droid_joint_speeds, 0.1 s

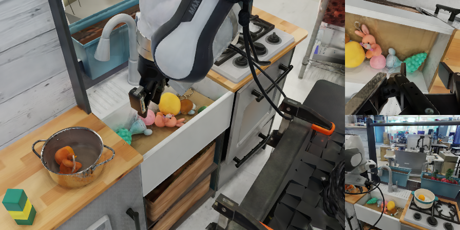R joints -11 52 7 -108 -14 168 2, 631 -16 239, 15 2 -99, -8 100 1, 49. Camera 240 422 823, 41 -55 -72, -80 -60 0

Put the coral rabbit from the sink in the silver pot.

[-0.07, 0.11, -0.09, 0.12, 0.05, -0.04, 0.03, 0.45]
